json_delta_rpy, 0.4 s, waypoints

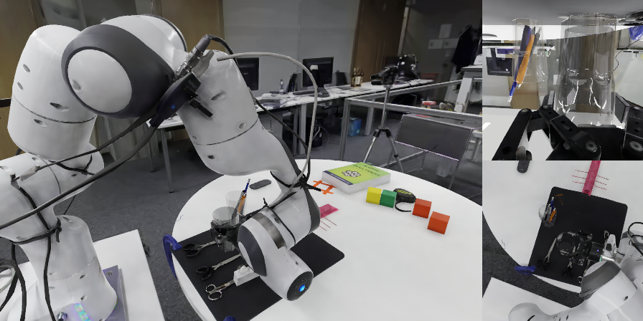R 396 53 119, -3 99 -12, -100 -3 0, 76. Camera 132 -586 579, 42 83 -37, 89 -46 -3

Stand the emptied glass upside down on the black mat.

{"arm": {"position": {"x": -2.0, "y": 3.2, "z": 11.3}, "rotation": {"roll": 0.3, "pitch": 0.0, "yaw": 0.1}, "grip": 0.42}}
